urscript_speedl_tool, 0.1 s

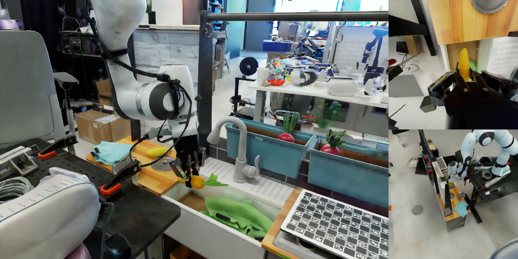R -6 458 662, 14 98 -11, 65 -1 76, 27. Camera 497, 0 40 92, 100 0 0

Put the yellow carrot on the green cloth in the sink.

speedl(in_tool([0.023, 0.015, 0.130, 0.00, 0.00, 0.00]), a=5)
rq_move(255)
